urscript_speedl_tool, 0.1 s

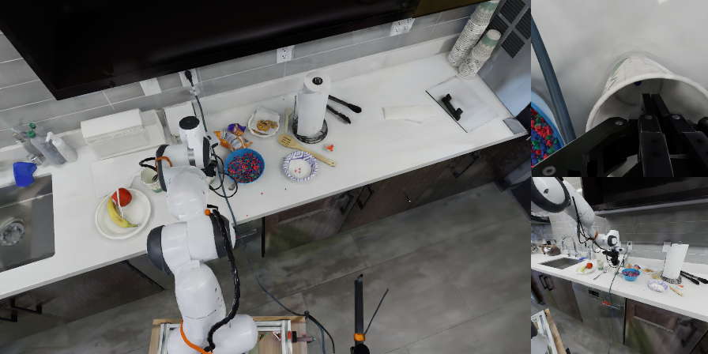R -256 1275 700, 0 100 0, -99 0 14, 5. Camera 1360, 0 88 47, 100 0 0

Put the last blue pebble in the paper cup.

speedl(in_tool([0.000, 0.000, 0.000, 0.00, 0.00, 0.00]), a=5)
rq_move(255)
